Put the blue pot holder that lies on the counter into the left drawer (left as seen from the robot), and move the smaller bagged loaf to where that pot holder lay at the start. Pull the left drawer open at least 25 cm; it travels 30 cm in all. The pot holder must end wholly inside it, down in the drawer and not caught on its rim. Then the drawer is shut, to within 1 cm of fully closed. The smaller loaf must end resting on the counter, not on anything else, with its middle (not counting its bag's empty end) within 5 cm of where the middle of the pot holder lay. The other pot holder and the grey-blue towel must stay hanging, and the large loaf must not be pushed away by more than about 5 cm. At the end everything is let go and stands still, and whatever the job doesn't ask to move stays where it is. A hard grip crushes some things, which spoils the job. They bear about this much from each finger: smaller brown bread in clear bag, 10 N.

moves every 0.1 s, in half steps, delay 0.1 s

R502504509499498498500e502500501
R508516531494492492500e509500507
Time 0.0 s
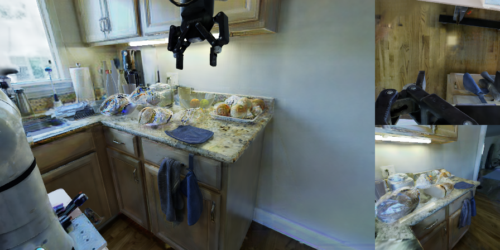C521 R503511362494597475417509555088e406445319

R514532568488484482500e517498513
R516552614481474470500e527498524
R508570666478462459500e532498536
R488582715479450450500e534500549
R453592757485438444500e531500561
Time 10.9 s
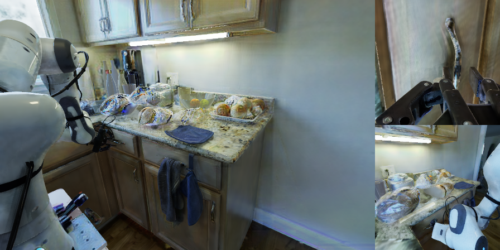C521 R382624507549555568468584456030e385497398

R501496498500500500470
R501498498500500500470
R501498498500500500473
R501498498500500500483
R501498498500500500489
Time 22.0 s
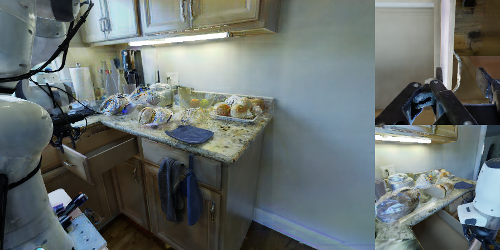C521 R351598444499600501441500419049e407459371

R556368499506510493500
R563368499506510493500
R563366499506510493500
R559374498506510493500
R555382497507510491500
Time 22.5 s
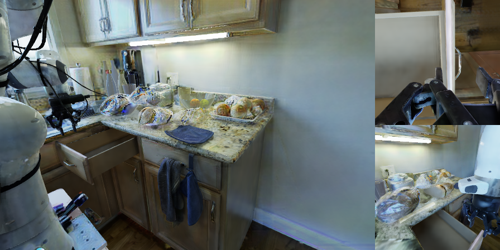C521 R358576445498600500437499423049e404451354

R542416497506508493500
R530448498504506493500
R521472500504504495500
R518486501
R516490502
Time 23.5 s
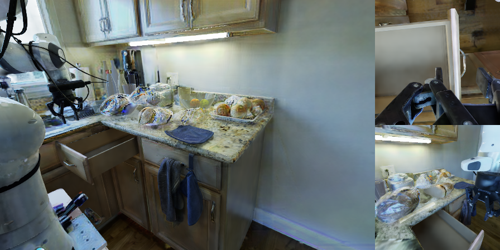C521 R364566445502600503434503425049e400447344

hold
hold
hold
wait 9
R515498513499506502500e507502506
R567488543499524504500e520502518
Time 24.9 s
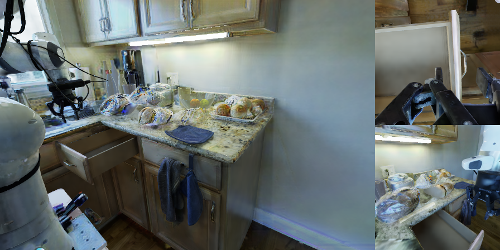C521 R364566445502600503434504425049e400447343

R647476582500548508500e540506534
R743464618499576512500e563512551
R698472595497562510500e555512549
R761476591497576512500e572518562
R825480570495592511500e590524564
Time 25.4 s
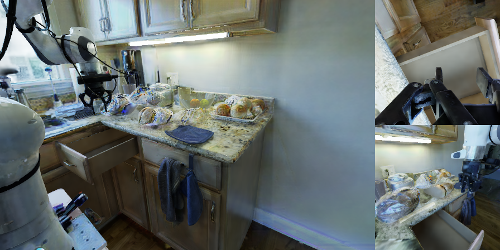C521 R401560459499600504412501453049e407448346

R760484552495574509500e573520551
R828486521496586507500e590526550
R713496510496560505500e563522540
R775492475495576503500e575526535
R820490431495586503500e585530530
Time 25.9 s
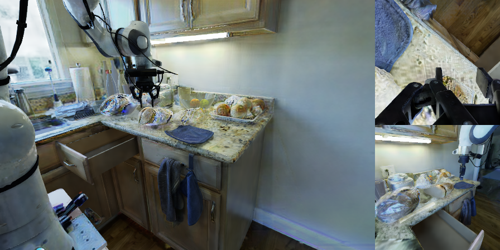C521 R456557461498600503400498500049e420451352

R755492442496568501500e570526524
R763494413494568500500e575528521
R722498412494560500500e567528521
R672498427494550498500e555524519
R609502460496532499500e539520517
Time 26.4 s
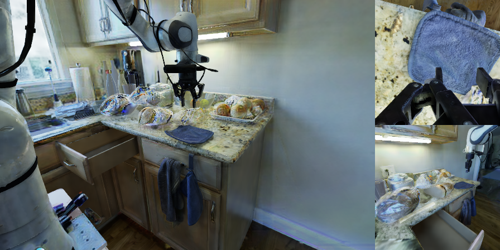C521 R505554442500600501409500542049e430453353

R550506491498518501500
R513508512498510501500
R504508516498506501500
R504506514
R507506510
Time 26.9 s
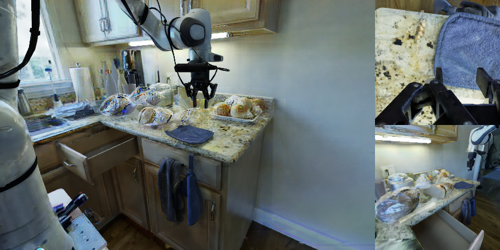C521 R510554439500600501412500548049e433455354

R508506508
R509506505
R508504500
R507502498
R504498495
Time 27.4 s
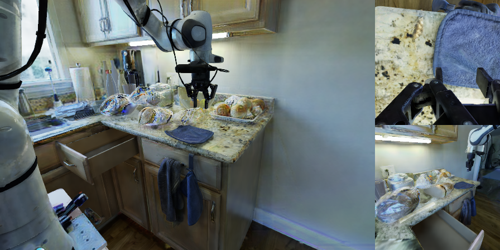C521 R511555441499600500413499549049e434456355

R502498494
R501498496
R499498496
R499498496
R499498498
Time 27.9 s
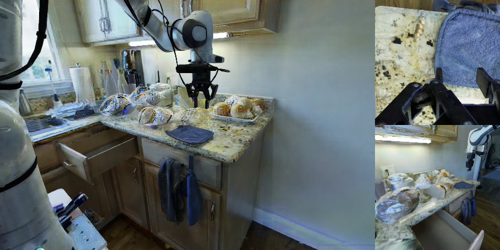C521 R512555441500600500413500549049e434456355

R499498498
R499498498
R499498498
R497498497
R497498497
R497498497
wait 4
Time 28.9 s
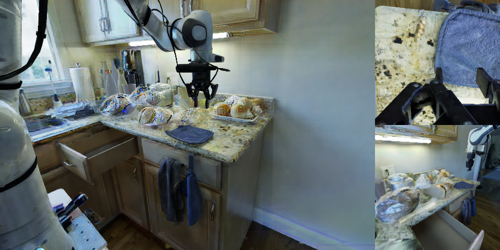C521 R512554441500600500413500549049e434456355

R499502498
R503532497503504503500
R507560496504508507500
R511562499506510508500
R515580506510512509500
R520590512511514511500
R519588516512514510500
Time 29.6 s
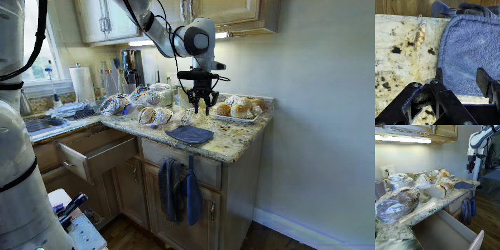C521 R512564438496600501416496554049e437457356

R520594516513514512500
R520594516513514512500
R520584516514512510500
R519576516510506507500
R516568517510502503500
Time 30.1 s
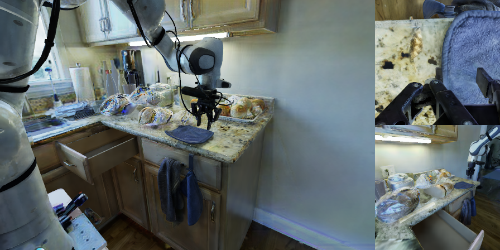C521 R514579437490599505421489561049e442461360

R511558520508500502500
R509544519508498500500
R510538517508498500500
R510534515508498500500
R510532515508498500500
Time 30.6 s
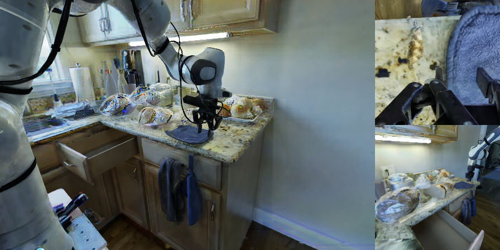C521 R514586437489599505422488561049e445464362

R510532515506498500500
R510532515506498500500
R508534515506498502500
R511532513506498500500
R511528513506500500500
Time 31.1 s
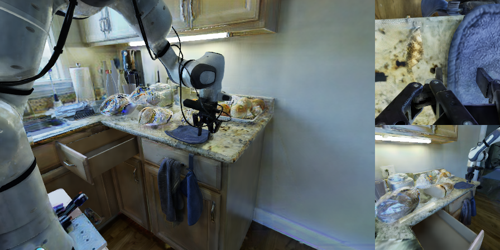C521 R514590438489599505422488561049e446465363

R511520513508500500500
R511516513508498500500
R511512513506498500500
R509512513506498500500
R509512513506498500500
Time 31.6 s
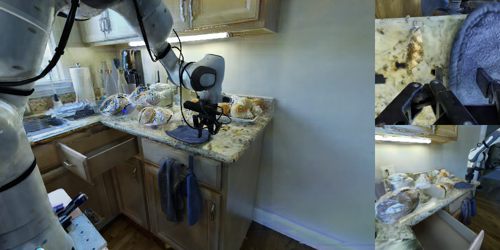C521 R514591438489599506422488561049e446466363

R507512510
R506510508
R505506505
R505500504
R505500504
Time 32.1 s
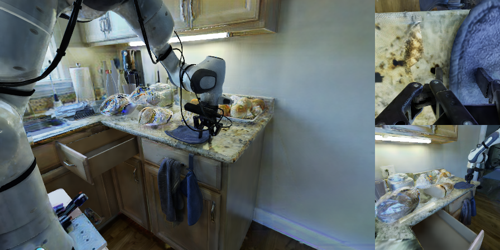C521 R515592439489599508421486560049e447467364

R503500503
R503500503
R503500503
hold
hold
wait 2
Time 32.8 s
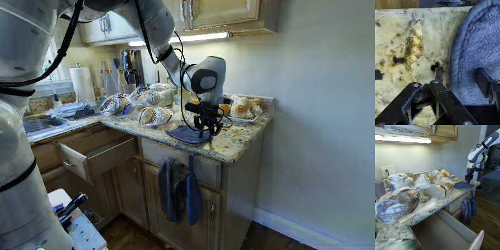C521 R516592439489599509421486560049e447467364

R499500498499502502460
R499500498499502502460
R499500498499500502460
R498504491498500501465
R493508490498500501474
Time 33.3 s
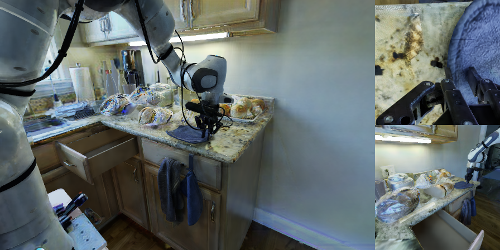C521 R517591440490599510422486560016e447467364

R485510494498498501484
R485510496498498501491
R485508496498498501491
R485508496498498501491
R485508496
R485508496
R485508496
R485508496
R474478503
R462448510
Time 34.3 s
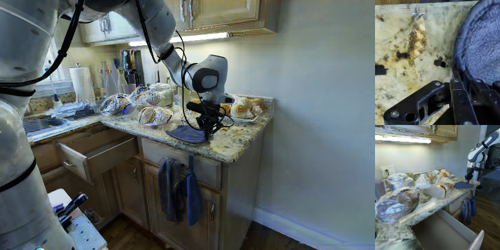C521 R517591440490599510422486561009e447466363

R449414519
R445384524
R445362524
R449354519
R451356513
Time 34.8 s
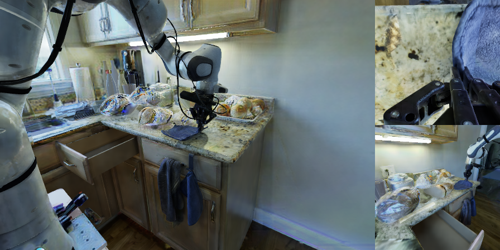C521 R508576446487599510421484559009e441462361

R450362507495504496491
R450372501494490492491
R450382494493476488491
R447388487492464483491
R445392483492456483491
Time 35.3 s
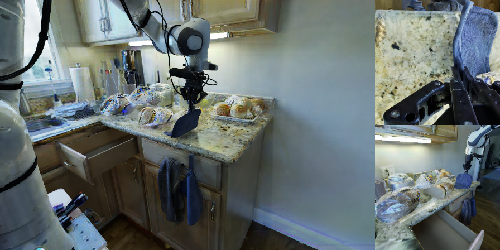C521 R499556449489599507415487552009e433456356

R440396475491450481491
R438402468491448481491
R433410458493450481491
R425418448494452484491
R420432436496458486491
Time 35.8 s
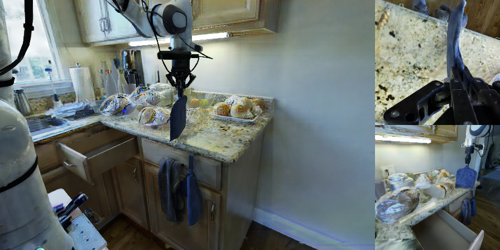C521 R487540448496600502403495523009e424451349

R418442427496464491491
R429454428498472491491
R428464424500474494491
R426470423500476494491
R429474426500478494491
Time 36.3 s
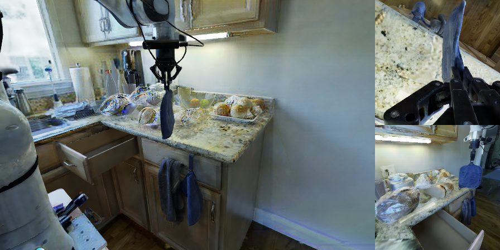C521 R474533440498600500400498504009e415447339

R427474428502478494491
R428476430501480496491
R433478436503482497491
R443480445503484497491
R451482451503488497491
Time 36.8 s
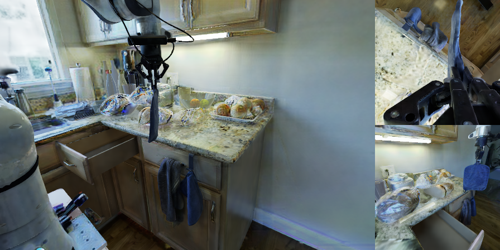C521 R463531432499600499400499492009e407445329

R458484457502490499491
R463486461502492499491
R468486466502492499491
R471486469502492499491
R473486472502494499491
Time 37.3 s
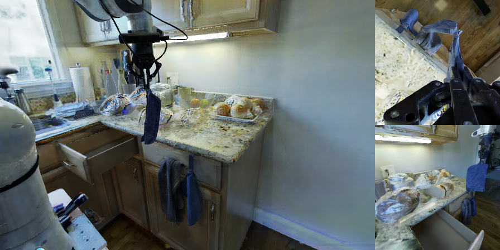C521 R457529428499600498401499486009e403445323

R473486472504494499491
R473488472504494499491
R478488475
R483490479
R488490482
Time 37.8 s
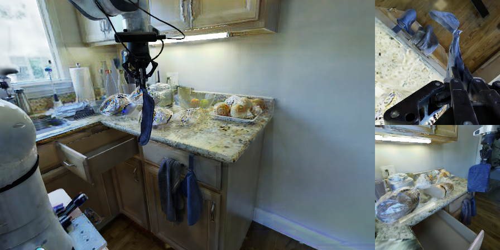C521 R455529426499600499401499483009e401445321

R490490485
R490490485
R491490487
R491492487
R494494490
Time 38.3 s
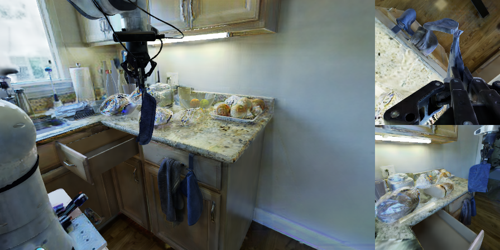C521 R454528425500600500401499483009e400445319

R496496493
hold
hold
R503502503
R503502505
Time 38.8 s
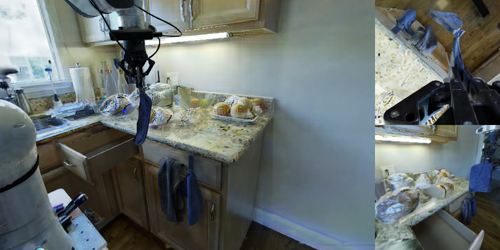C521 R453527423500600500402500483009e398446317

R503502505
R503502505
R503502505
R503502505
R503502505
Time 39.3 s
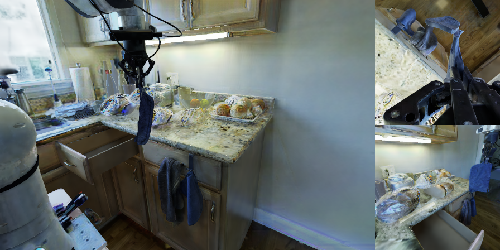C521 R453528423500600500401500483009e399446317

R503500505
R503500505
R503498505
R503496505
R503496505
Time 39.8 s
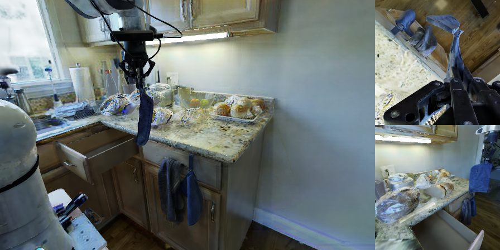C521 R453528423499600500402500483009e399446317

R501496504
R501498504
hold
hold
R487504517499496498491e505498512
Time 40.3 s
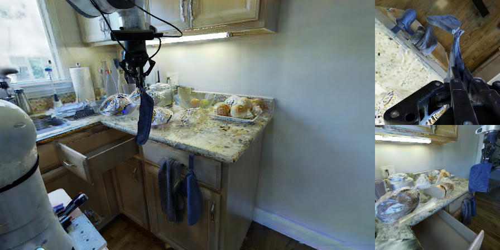C521 R453528424500600500402500483009e399445319

R449516565496480491492e515496537
R385532628494456484492e525496575
R303552686494432478491e532500617
R335546651493446481492e525500603
R279556661496438484492e526508623
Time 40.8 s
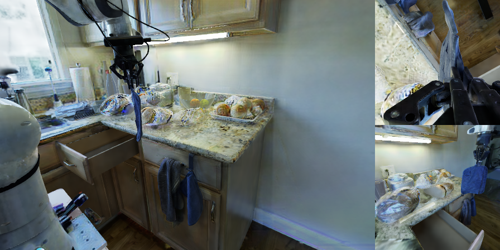C521 R430533444507600501410506457009e402445328

R232558652501430490492e521518633
R292542614502446492492e515516604
R250544599505444497492e507524608
R260534572508448502492e502526596
R298524556507458504492e500524581
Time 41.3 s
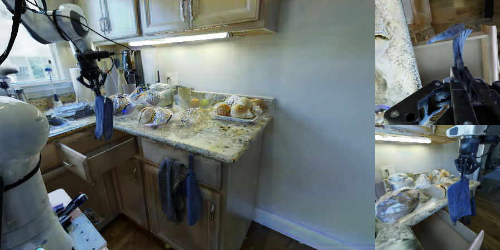C521 R383542464507600506434509425009e404448345

R371514532504474501492e501518554
R448504521502490499492
R497500518
R511498513
R510498507
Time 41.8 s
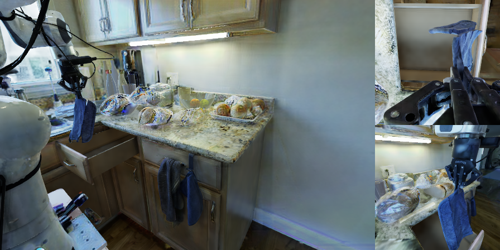C521 R366544468504600508443508418009e404450353

R512496503
R508496500
R504498499
hold
hold
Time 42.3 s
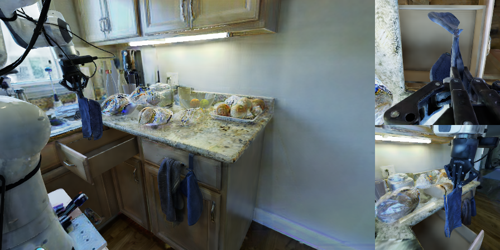C521 R367544469506599509443511419009e404450353

hold
hold
R503500497
R503500497
R503500497
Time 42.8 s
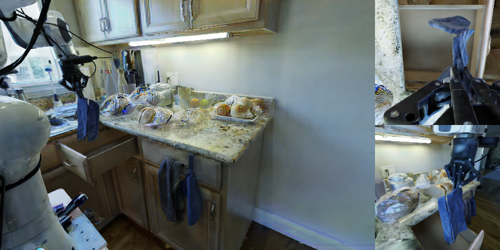C521 R367543469506599509442511419009e404450353

hold
hold
hold
R496528493502500499492
R491558487505500495492
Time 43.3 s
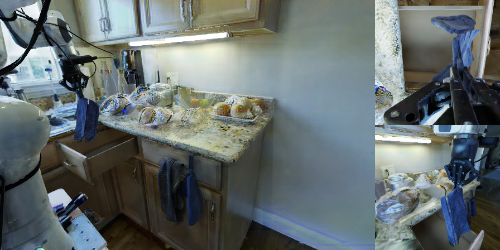C521 R367544469506599508442510419009e404450354

R491558487505500495492
R485576486507500496492
R483584485509500496492
R483580487511500497492
R481588484511498497492
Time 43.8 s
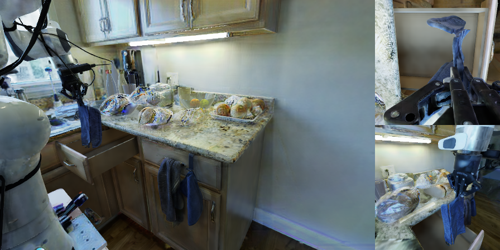C521 R366556466510599511443515419009e404451355

R480592482511498497492
R481582484511500499492
R489586495514500496492
R499590510516500494492
R502578515516500494492
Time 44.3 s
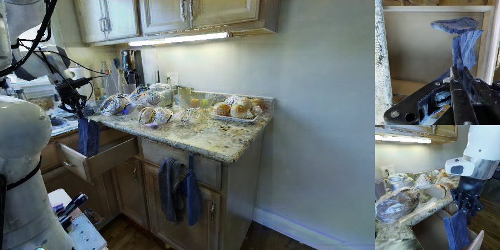C521 R365570464515597518444523420009e404452359

R508578529516500494492
R517576542519500493492
R517566544519500493492
R515570550519500493492
R515578552517498490492
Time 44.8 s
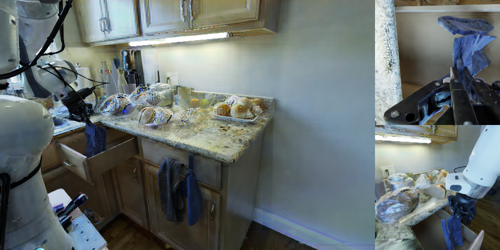C521 R371581471522593530446537424009e405457367

R508574546515498492492
R508580552514498494492
R507580558516498494492
R503572555514498496492
R501580554513498497492
